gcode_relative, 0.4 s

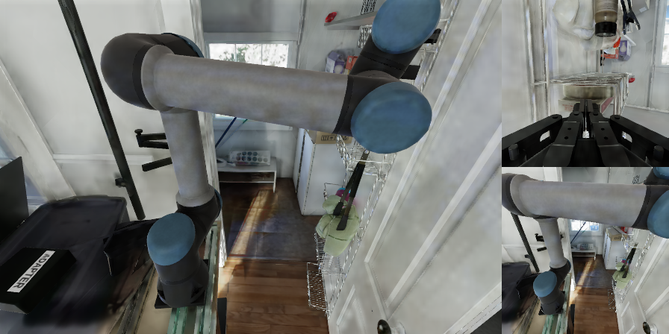R 577 181 650, 60 80 -8, -80 60 0, 1. Camera 175 -376 655, 6 85 -53, 100 -7 0

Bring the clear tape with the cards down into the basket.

G91 G1 X15.4 Y20.3 Z0.3 A0.0 B0.0 C2.6 S0.0
